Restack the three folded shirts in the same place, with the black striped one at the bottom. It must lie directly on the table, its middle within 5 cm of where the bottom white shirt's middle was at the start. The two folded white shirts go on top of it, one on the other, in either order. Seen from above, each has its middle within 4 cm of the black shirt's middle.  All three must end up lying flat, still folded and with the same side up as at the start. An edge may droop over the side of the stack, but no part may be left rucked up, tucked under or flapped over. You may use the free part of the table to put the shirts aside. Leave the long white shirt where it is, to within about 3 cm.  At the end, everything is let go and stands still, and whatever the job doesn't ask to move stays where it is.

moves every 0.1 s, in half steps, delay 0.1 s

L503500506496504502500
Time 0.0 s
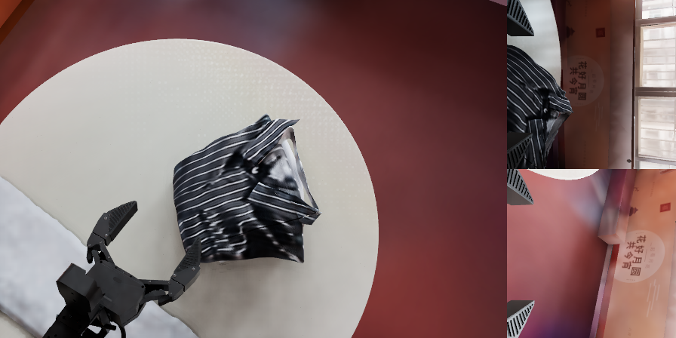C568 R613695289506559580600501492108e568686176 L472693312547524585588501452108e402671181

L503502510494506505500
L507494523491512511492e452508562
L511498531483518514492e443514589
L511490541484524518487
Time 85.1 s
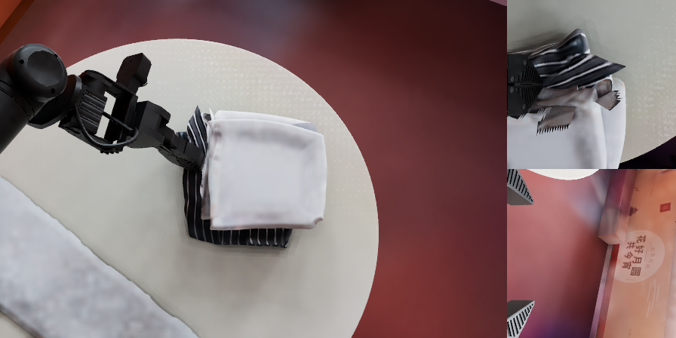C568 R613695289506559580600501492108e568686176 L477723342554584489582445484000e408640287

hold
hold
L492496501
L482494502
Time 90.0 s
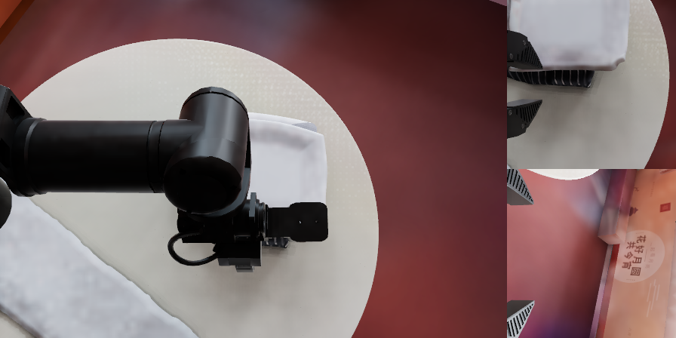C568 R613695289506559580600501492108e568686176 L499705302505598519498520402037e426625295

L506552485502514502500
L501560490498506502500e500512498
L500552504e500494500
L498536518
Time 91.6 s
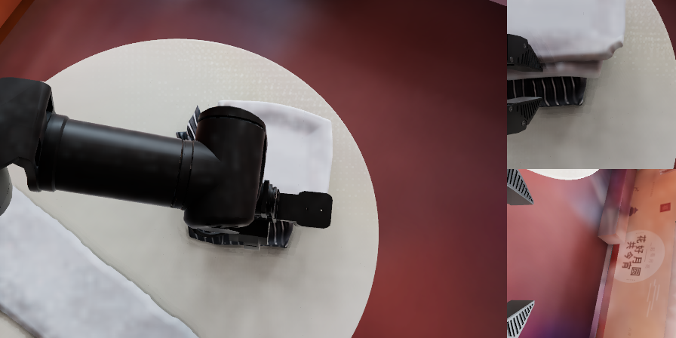C568 R613695289506559580600501492108e568686176 L502719315505598520489520403033e431617296

L502500514
L503498512
L503498512
L503498510
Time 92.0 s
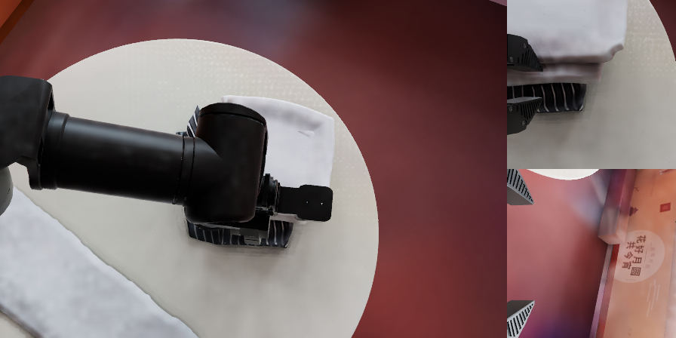C568 R613695289506559580600501492108e568686176 L502719316504598520489520403033e432616296

L500500504e502488500
Le500490500
hold
hold
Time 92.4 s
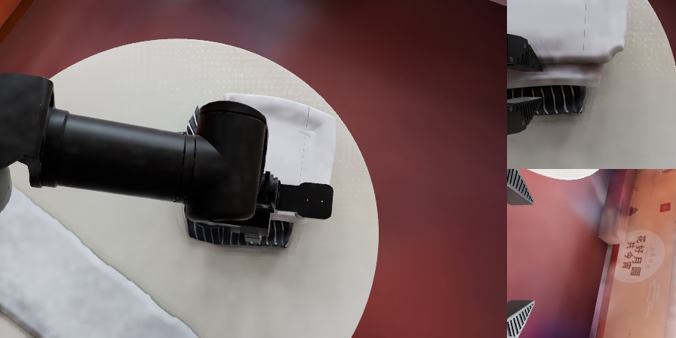C568 R613695289506559580600501492108e568686176 L503719317505598520489520403033e432615296

hold
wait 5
L502502500
L502506500
L502512500502502498500
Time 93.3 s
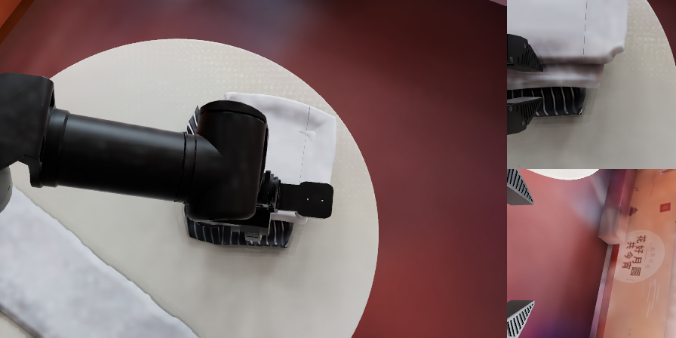C568 R613695289506559580600501492108e568686176 L503719317505598520489521403033e433615296

L502514502
L498512500
L498512498
L500500500
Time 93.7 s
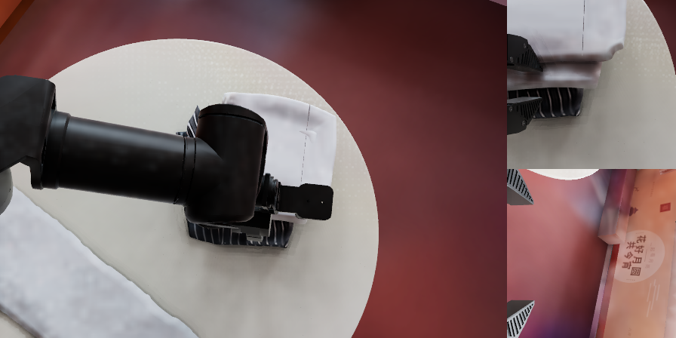C568 R613695289506559580600501492108e568686176 L504721318506598521488522403033e432616296

L500500500
hold
hold
L498502498500500500467
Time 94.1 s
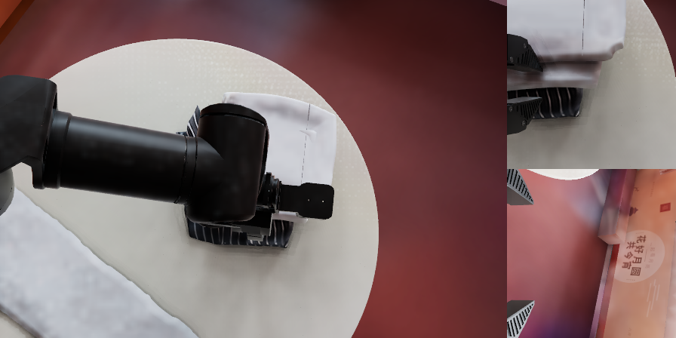C568 R613695289506559580600501492108e568686176 L504721318506598521488522403033e433616296

L498502498500500500467
L497504494498500500476
L495508492498500500491
L495506492498500500492
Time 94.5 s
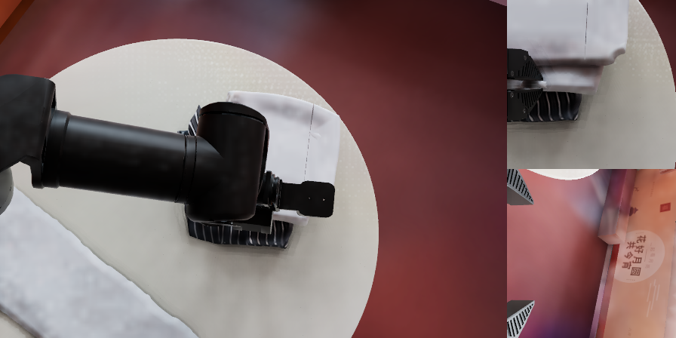C568 R613695289506559580600501492108e568686176 L504720319507597522489523403009e433616296

L497506492498500500492
L497506494
L497506494
L495504494
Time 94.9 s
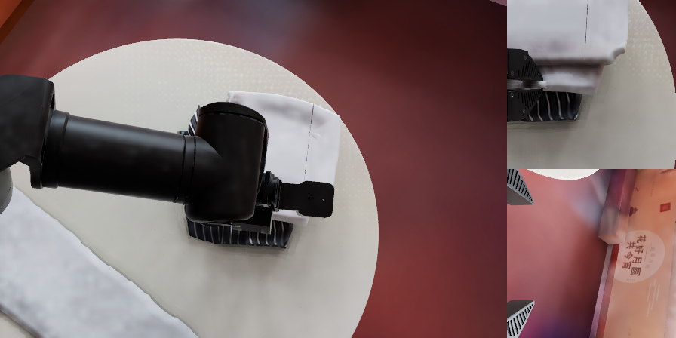C568 R613695289506559580600501492108e568686176 L504720319507597522489523403009e432616296

L495504494
L497502494
L497500494
L497498494
L497494494
L497496494
L498496498
L500498498
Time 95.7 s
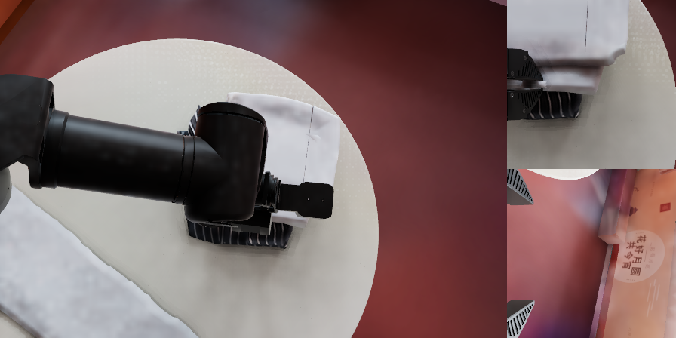C568 R613695289506559580600501492108e568686176 L504720318506597521488522403009e432615296

hold
hold
hold
hold
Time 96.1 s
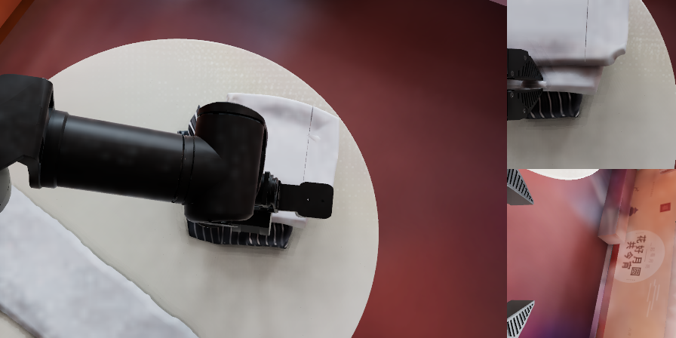C568 R613695289506559580600501492108e568686176 L504720318506598521488522403009e432615296

hold
hold
hold
hold
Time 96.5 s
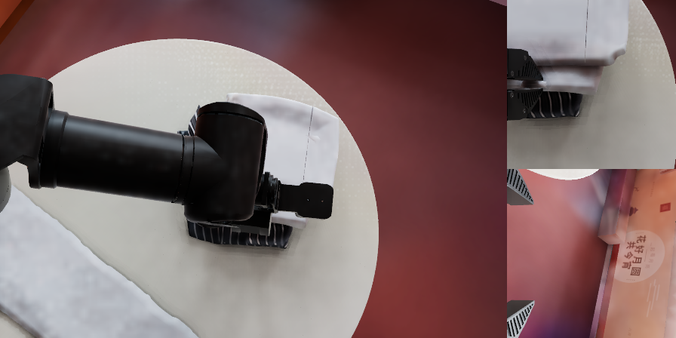C568 R613695289506559580600501492108e568686176 L504720318506598521488522403009e432615296

L498498498
L494498497
L487498489
L482496484
L478496480
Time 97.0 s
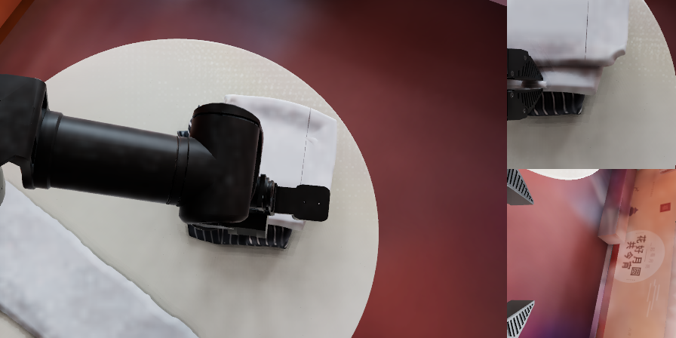C568 R613695289506559580600501492108e568686176 L502719316507598521489522403009e430615296

L478498480502500502492
L478500480502498502492
L477500478
L475502479502498500492
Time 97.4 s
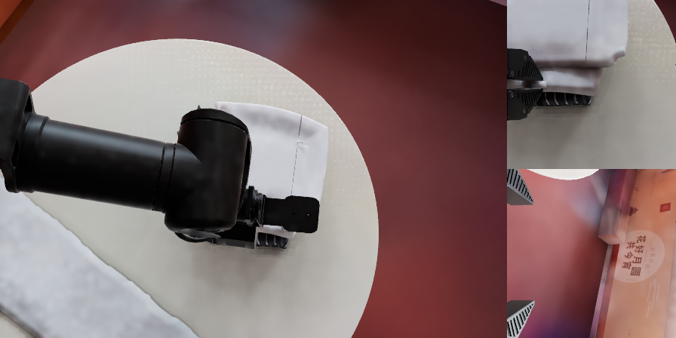C568 R613695289506559580600501492108e568686176 L498718313506597522489523403009e426615296

L478502480
L484504486500498500492e492490499
L489502489e496488498
L487500493502498502492
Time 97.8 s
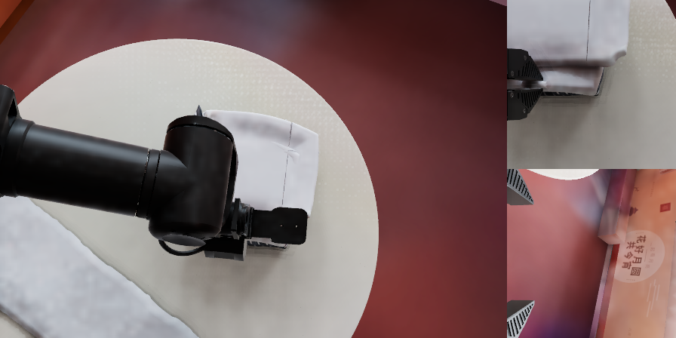C568 R613695289506559580600501492108e568686176 L494718309506597523491523403009e422615295

L487500491
L489502495
L494500497500500500514
L494498497
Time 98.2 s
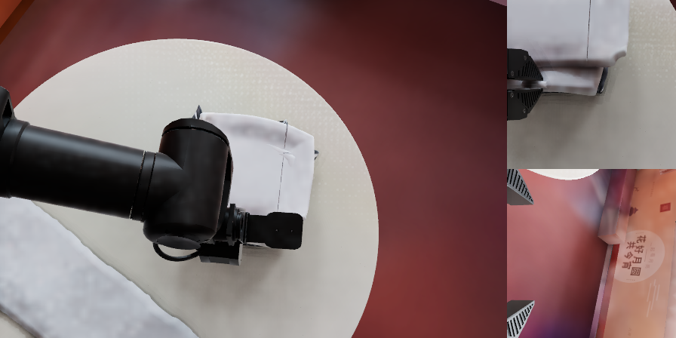C568 R613695289506559580600501492108e568686176 L492718308506597524492524403010e421615295

L496496496502500500507e502486500
L500494502e504482500
L498494504
L498496502
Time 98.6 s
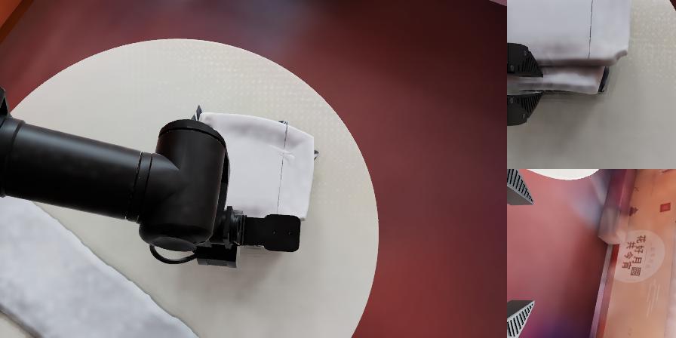C568 R613695289506559580600501492108e568686176 L492717307506597524492525403019e421613295

hold
hold
hold
hold
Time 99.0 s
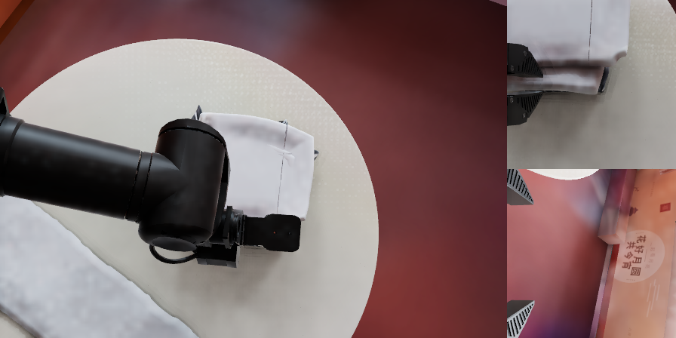C568 R613695289506559580600501492108e568686176 L492717307506597524492525404018e421612295

L500490500500500502507
L500480498500500500507
L497454506500500500517
L491436511498500500514
L482420536498504498530
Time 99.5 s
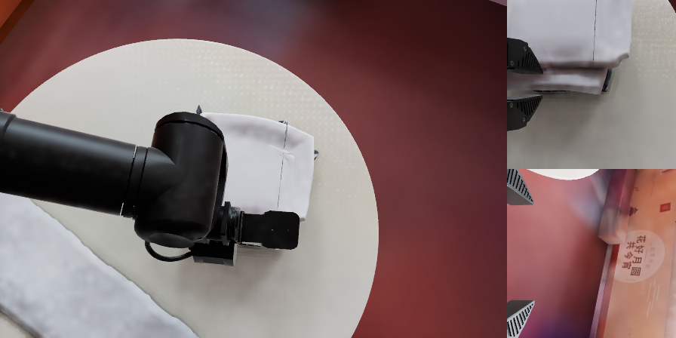C568 R613695289506559580600501492108e568686176 L490711307504597523491523403030e419609294

L470416556496506498525
L460412571494506501540
L456414575494506501529
L454420576494504501539
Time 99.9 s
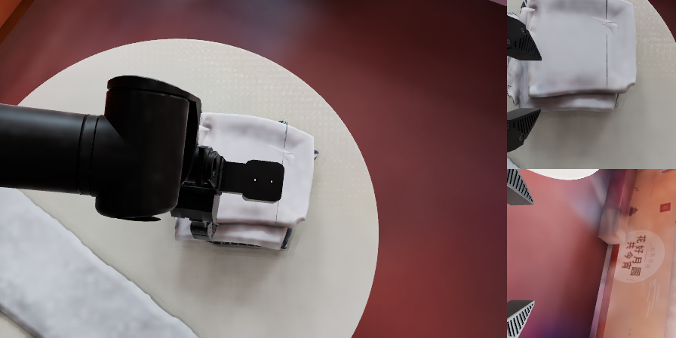C568 R613695289506559580600501492108e568686176 L484695317505598518486518403067e412599290

L454424572494504503527
L466444556496502502525
L476462541498500500515
L488484519500500500508
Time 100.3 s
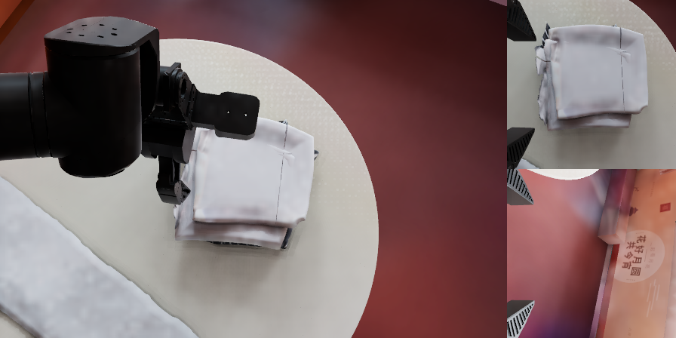C568 R613695289506559580600501492108e568686176 L476681329505599512483513402105e407591285

L495494509
hold
hold
hold
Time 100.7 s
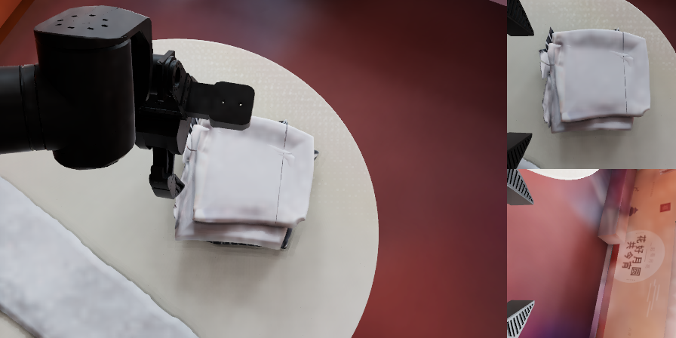C568 R613695289506559580600501492108e568686176 L476681330505599513483514402108e406590285

hold
hold
hold
hold
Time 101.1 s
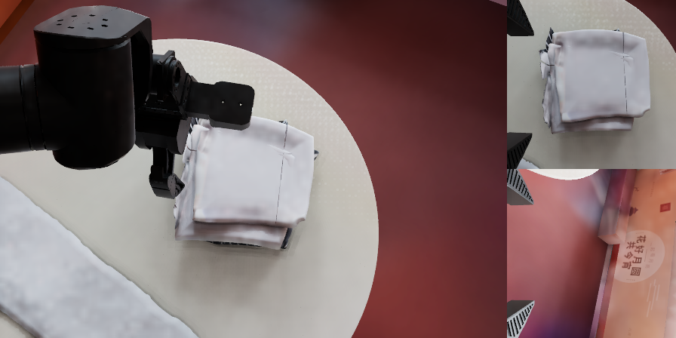C568 R613695289506559580600501492108e568686176 L476681331505599513483514402108e406590285

hold
hold
hold
hold
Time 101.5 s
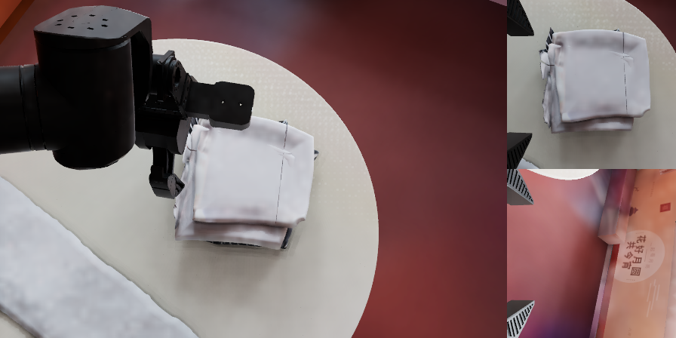C568 R613695289506559580600501492108e568686176 L476681331505599513483514402108e406590285

hold
hold
